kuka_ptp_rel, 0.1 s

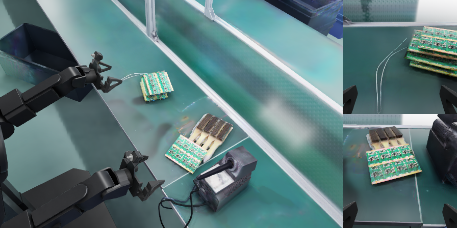R joints 19 5 -3 -117 -6 1 31, 353 -232 75, 92 1 -38, 1 -100 0, 99. L joints -5 -5 2 108 4 0 -35, 436 234 88, 93 2 -37, 1 -100 -2, 99. Camera 164 -636 863, 35 55 -76, 85 -53 0

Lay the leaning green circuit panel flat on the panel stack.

R: PTP_REL {A1 2.14, A2 0.25, A3 -0.59, A4 -2.20, A5 -0.47, A6 0.08, A7 -0.31}
L: PTP_REL {A1 0.05, A2 0.13, A3 -0.17, A4 0.78, A5 -0.20, A6 0.14, A7 -0.82}
